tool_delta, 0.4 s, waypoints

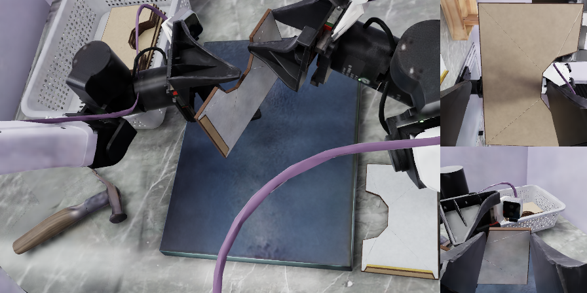R -76 444 395, -81 -26 53, 54 1 84, 50. L -131 511 362, 100 -2 3, -2 -100 4, 85. Camera 717, -26 84 47, 95 30 0

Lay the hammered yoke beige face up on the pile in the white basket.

R499500500500500500458 L495503507500501501501
